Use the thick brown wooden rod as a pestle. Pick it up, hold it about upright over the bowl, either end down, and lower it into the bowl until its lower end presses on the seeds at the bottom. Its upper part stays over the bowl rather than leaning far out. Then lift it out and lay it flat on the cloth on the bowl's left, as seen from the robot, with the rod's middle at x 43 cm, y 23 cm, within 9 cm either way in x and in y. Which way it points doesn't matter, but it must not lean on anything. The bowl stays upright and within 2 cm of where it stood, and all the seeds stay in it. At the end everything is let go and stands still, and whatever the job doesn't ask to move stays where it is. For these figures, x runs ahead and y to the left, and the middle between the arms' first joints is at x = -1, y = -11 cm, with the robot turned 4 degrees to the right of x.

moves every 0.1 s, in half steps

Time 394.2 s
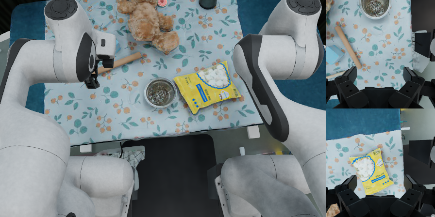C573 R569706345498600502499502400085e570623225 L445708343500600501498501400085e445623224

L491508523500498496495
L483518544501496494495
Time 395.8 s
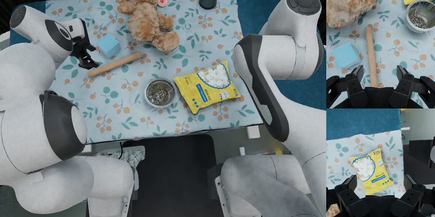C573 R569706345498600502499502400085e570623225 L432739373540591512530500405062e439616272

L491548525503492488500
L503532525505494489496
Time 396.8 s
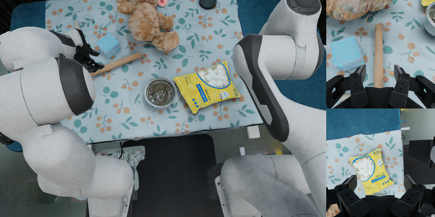C573 R569706345498600502499502400085e570623225 L432756379551583522539500408052e439621291

L501514506502498496500
L501514506
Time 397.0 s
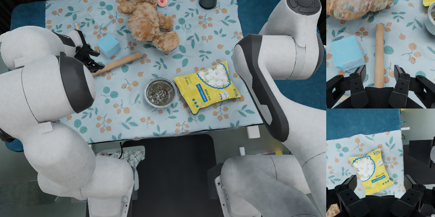C573 R569706345498600502499502400085e570623225 L432757380552583523540500408052e439621293

L502516504
L501514506
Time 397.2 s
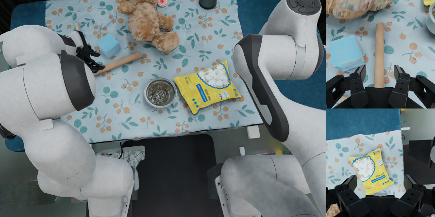C573 R569706345498600502499502400085e570623225 L433759380552582523540500408052e439622294

L502508504
L500504502
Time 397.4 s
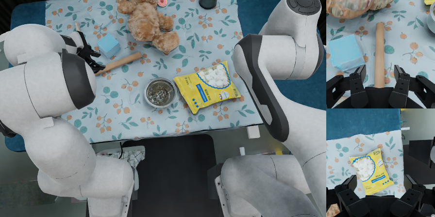C573 R569706345498600502499502400085e570623225 L433759380552582523540500408052e439622295

L500500502
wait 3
L504520504
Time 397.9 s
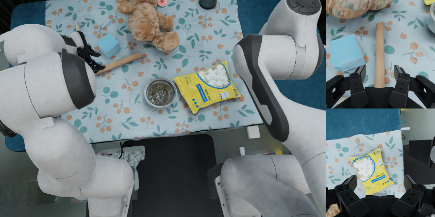C573 R569706345498600502499502400085e570623225 L433759380552582523540500408052e439623296

L507538505
L511554507
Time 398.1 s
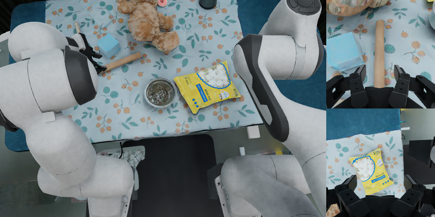C573 R569706345498600502499502400085e570623225 L434764380552582523540500408052e440624299

L509548509
L505536509
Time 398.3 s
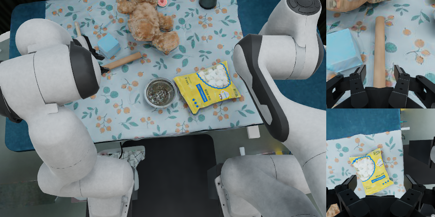C573 R569706345498600502499502400085e570623225 L435769381552582523540500408052e440627303

L504528504
L504524502
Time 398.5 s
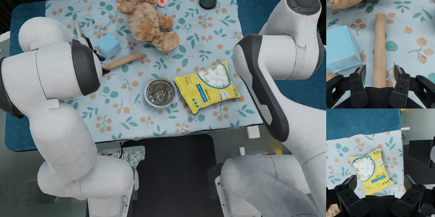C573 R569706345498600502499502400085e570623225 L435772381552582523540500408052e440628305

L504520504
L502516504
